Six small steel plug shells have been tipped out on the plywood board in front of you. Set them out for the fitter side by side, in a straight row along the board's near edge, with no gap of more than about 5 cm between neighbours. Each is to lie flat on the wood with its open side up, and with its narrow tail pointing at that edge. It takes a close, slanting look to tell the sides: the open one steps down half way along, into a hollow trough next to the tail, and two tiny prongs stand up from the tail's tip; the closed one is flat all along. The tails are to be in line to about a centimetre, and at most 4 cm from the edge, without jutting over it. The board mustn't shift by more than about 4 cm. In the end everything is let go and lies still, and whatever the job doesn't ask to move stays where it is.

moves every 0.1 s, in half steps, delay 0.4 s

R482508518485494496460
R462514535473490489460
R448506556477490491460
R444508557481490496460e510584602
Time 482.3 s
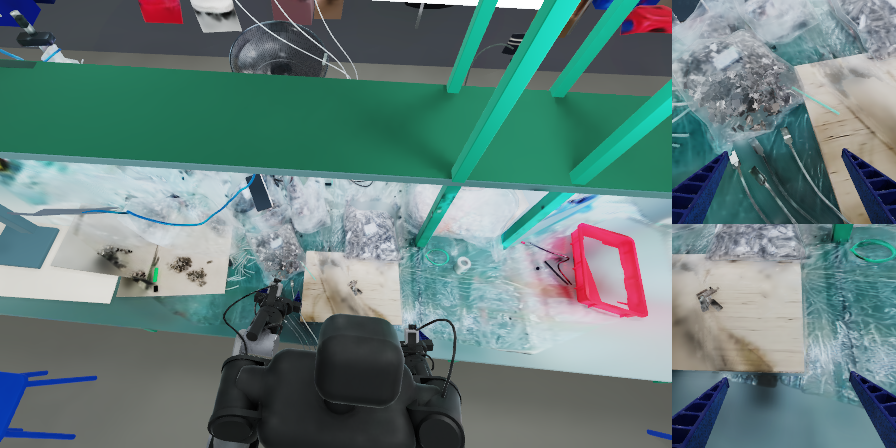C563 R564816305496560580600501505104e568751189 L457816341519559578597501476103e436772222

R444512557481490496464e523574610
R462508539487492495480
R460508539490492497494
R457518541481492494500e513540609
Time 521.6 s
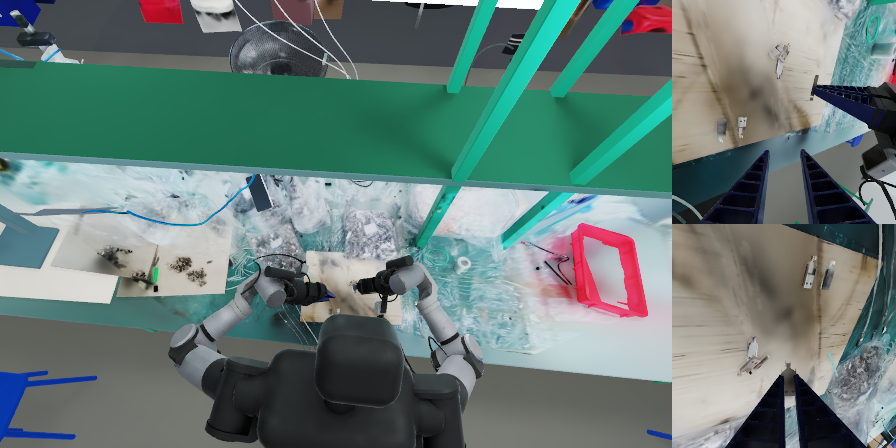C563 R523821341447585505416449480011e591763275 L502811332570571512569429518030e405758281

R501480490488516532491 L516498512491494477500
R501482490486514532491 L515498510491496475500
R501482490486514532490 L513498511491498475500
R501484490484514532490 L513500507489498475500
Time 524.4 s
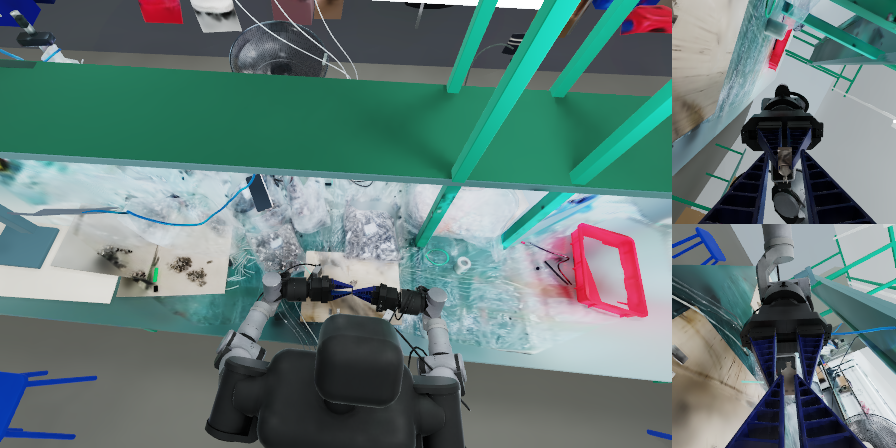C563 R519806334400500509504409542011e582772268 L520807338600507507504410542030e433774281

hold
hold
L500500500500500500470
L500500500500500500470
L500500500500500500484
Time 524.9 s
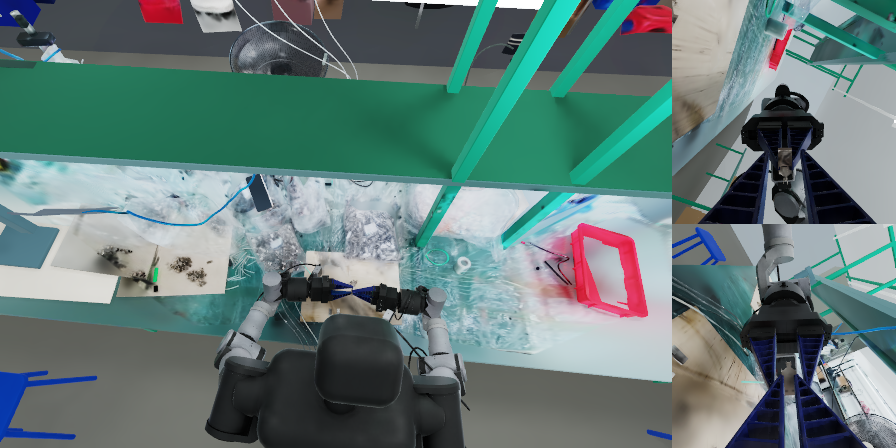C563 R519806334400500509504409542011e582771268 L521807338600507506504410542030e433774281

L500500500500500500491
L500500500500500500491
L500500500500500500491
hold
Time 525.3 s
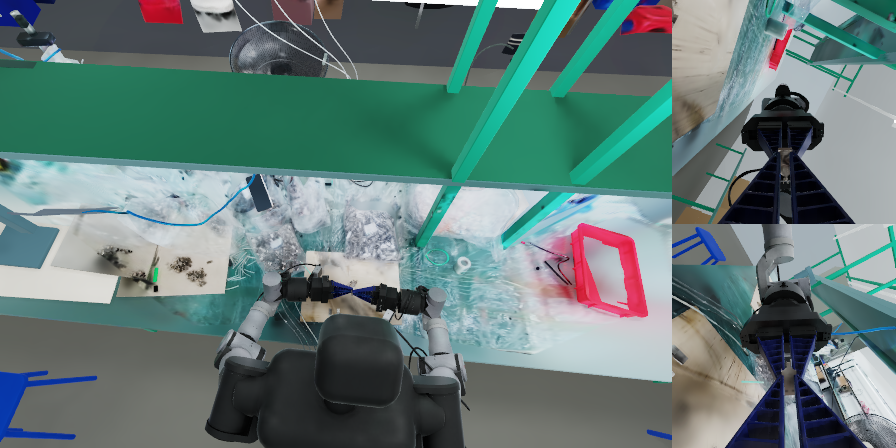C563 R519806334400500509504409542011e582771268 L521807338600507506504410542010e433774281

hold
hold
hold
R502500500500500500514
R502500500500500500512
R500500500498500500510
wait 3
R522500497 L492500499
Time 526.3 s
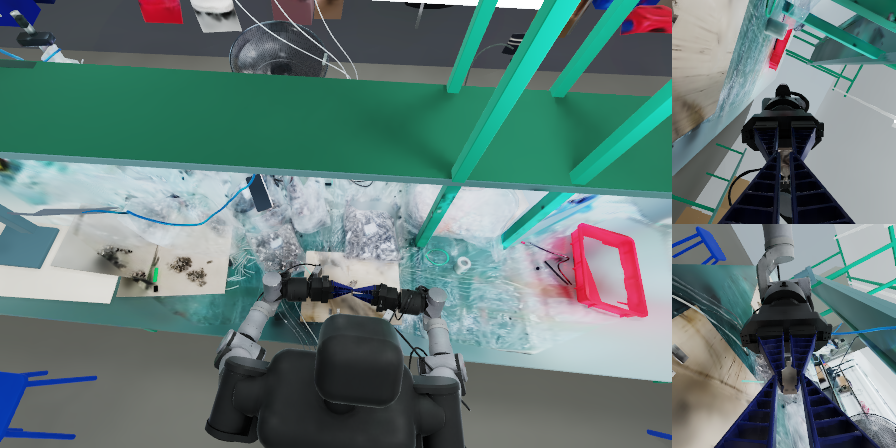C563 R519806334400500509504409542022e582771268 L521807338600507506504410542010e433774281

R544500497 L484498500
R544500499515502492500 L477504497506498513491
R528500501528502485500 L477510495511498529491
R528504495532500482500 L482520486514500535491
R536504494534500482500 L490528481514502533491
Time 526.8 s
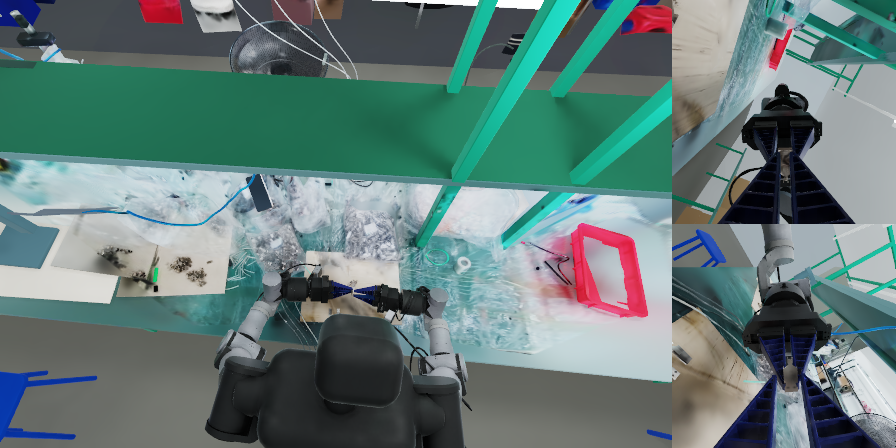C563 R522806333400500509504410543022e583771268 L520807338600507506504410542010e432773280

R537508492534500482500 L495534478514504533491
R535508490532498482500 L500534480512504535491
R531510490530496482500 L502532480512504535491
R531510490532496482500 L502530480514504533491
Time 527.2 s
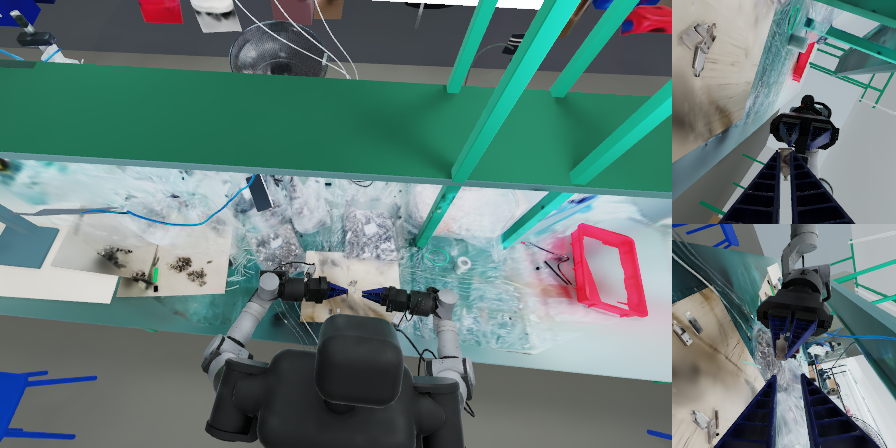C563 R529806332401508510495403525022e588770265 L516811337596527509522409536010e424772277

R529512491532496480500 L504526483512506533491
R529512489532496480500 L504526485512506535491
R525510489532494482500 L507524487512506535491
R525512489530492482500 L506524485510508533491
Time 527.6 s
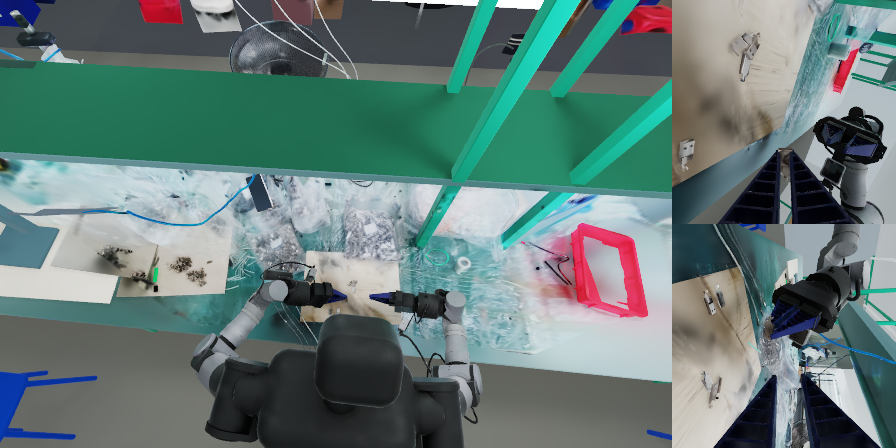C563 R535808330402518511482402501022e592770261 L515819333586549510545415528010e418769277

R523510491530492480500 L504522485510510533491
R523510489530492480500 L507522487510508533491e533508520
R521510489532490482500 L509522487508508533491e541510521
R521512489530490482500 L509520487508508533491
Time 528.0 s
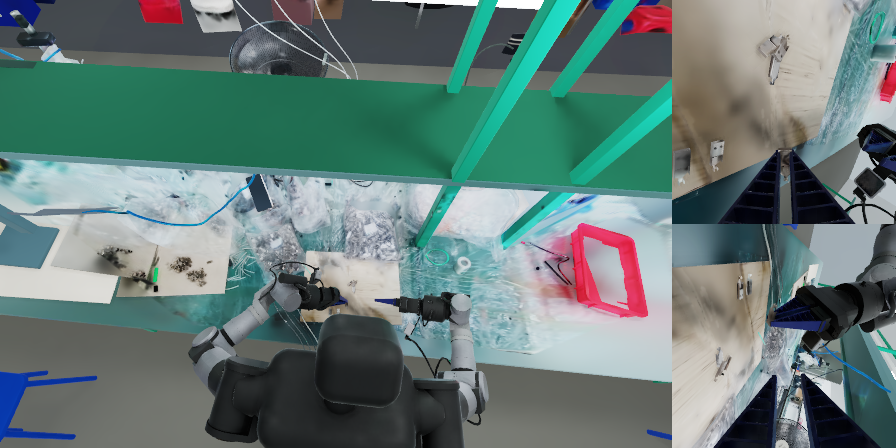C563 R541811328405528512470407477022e595769256 L515825331571569512566428521010e417767281

R519510492530490480500 L505518491508510533491
R517510492530490480500 L505518491506510534491
R515508492530488480500 L501518494506508536491
R515508492528486481500 L501518494504510536491
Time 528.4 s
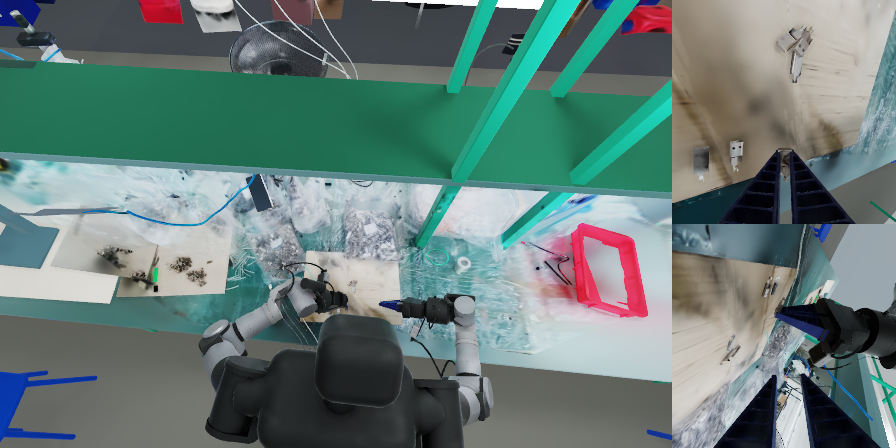C563 R545813325408538513460420455022e597768253 L515831329552584514583446513010e424768286

R513506494528486481500 L502516496504510536491
R513506494528486481500 L500516498504508536491
R507504495517492488500 L502510498503506522491
R506502497517490488500 L498506500503506522491
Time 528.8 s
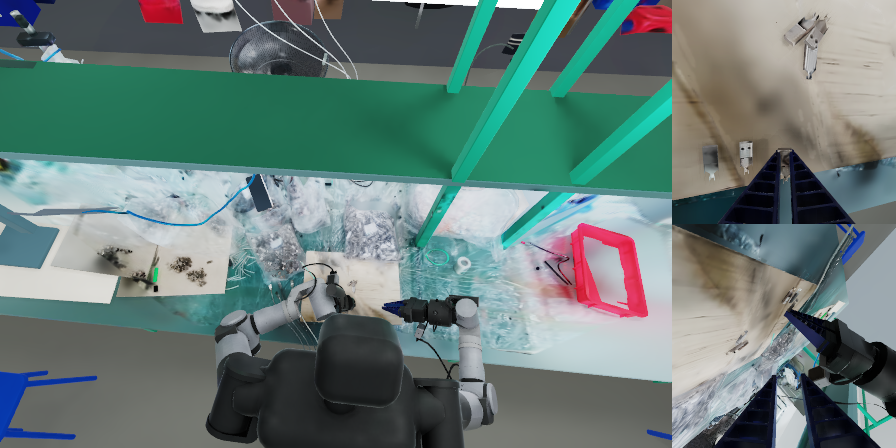C563 R548815323413547515455437436022e599767249 L516835327530594515595468505010e435767292

R506504499524486483500 L492506501502506532491
R504502500515492488500 L502506500502506520491
L500510504501502506491
L496514502e498486514
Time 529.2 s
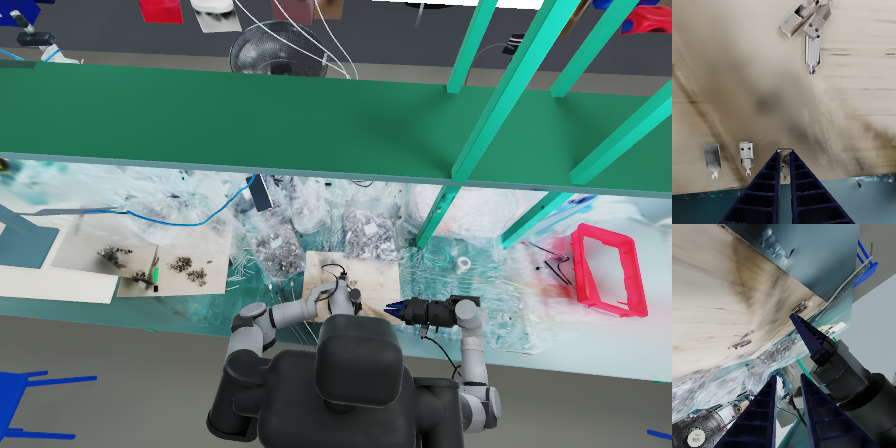C563 R550817322418554516455454423022e600767247 L516838326511598516599489499010e447766298

L500512498e496484517
L496506504
L496504502
L498500502
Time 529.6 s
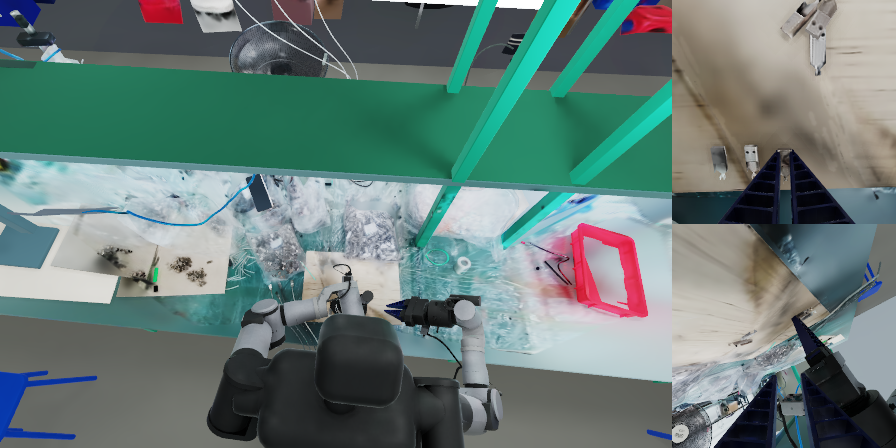C563 R550817322420558517456463418022e600766246 L516839326501599517600500496010e454764300

L498500500
hold
R500500500500500500523 L498500500500500500514
R500500500500500500523 L498500500500500500513
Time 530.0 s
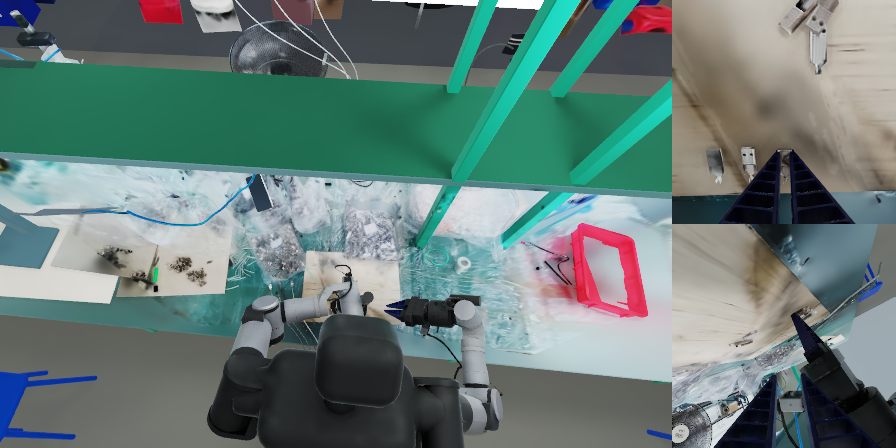C563 R550817322420558517456463418022e600766246 L516840326501599517600500496010e454762302

R500500500500500500513 L498500500500500500510
hold
hold
hold
hold
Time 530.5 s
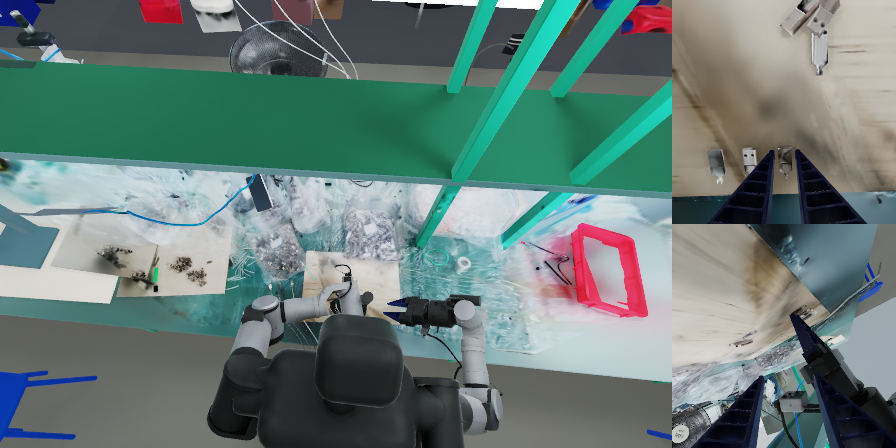C563 R550817322420558517456463418044e600766246 L516840327501599517600500496021e453762302

L500490498
L500478498
R488508516496498484500 L486464504
R475514531491498471500 L473456507
R461508545495494472500 L453460510e448476522
R459514545495494476500 L442464507e436472520
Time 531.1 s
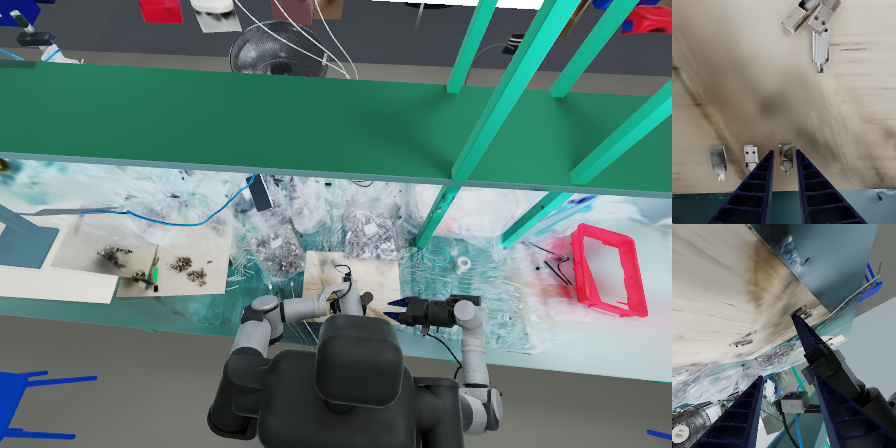C563 R550817322420558517456463418045e600766246 L515839326501599517600500496022e452762302

R459516547493496479500 L435468512
R473506529497498488500 L464480504
R475508527496498486500 L460484505
R470518536494498481500 L446482504
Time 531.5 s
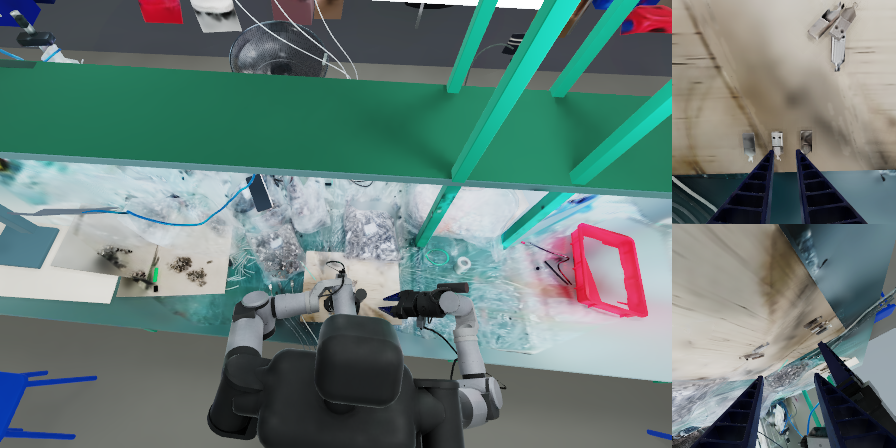C563 R546821328432573512450467420045e600765253 L508832327501599516600500496022e445759305

R457514545493496479500 L428480508e432468502
R475510527496498486500 L460486503e459472507
R473510525497496488500 L461488507
R472520536492498481500 L446486504
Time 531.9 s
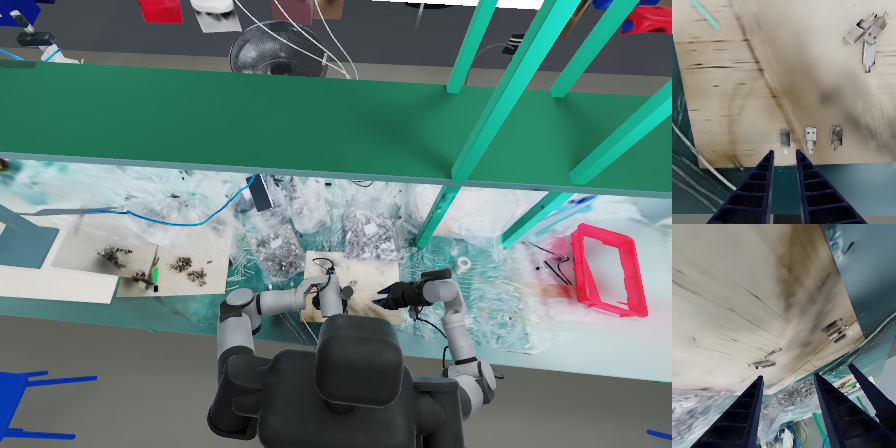C563 R541824335442581508447470421045e597765263 L498827328501599517600500496022e435756306

R461516543491498479500 L432484508
R477508525496498486500 L466490504
R480510520497498488500 L480494504
R481516524494498485500 L478494503
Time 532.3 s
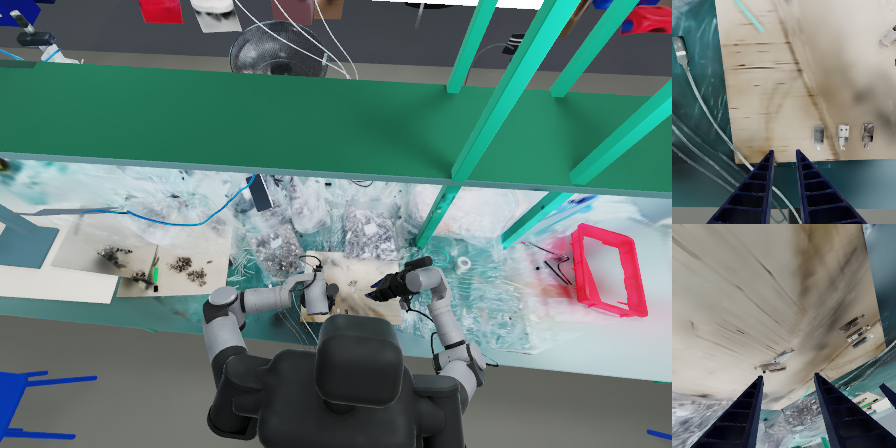C563 R535827342452588504444473421045e592764274 L487825329501599517600500496022e425751305

R473512525494498485500 L474494505
R482512520494498487500 L482494504e482482500
R486510516495498491500 L486496504e486482502
R489508513497498488500 L492496503
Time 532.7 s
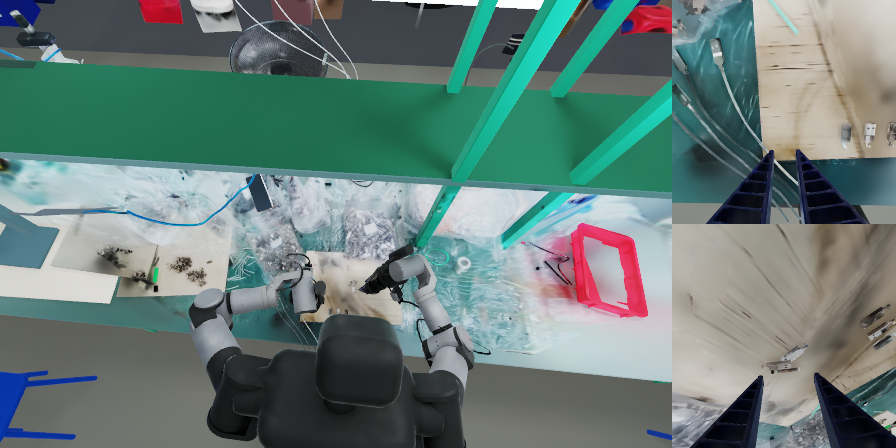C563 R530830348463593500442477422045e584761284 L478823329501599517600500496022e417748303

R491508509497498488500
R491506507495498491500
R493506507495500491500
R493506507497500488500
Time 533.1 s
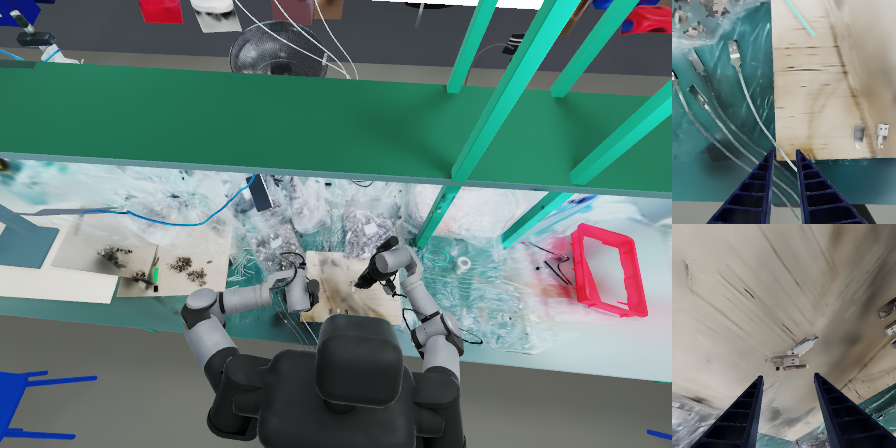C563 R527833352472596497441480422045e576758292 L474822330501599517600500496022e413745303

R493506505497498488500
R495504505497498492500
hold
hold
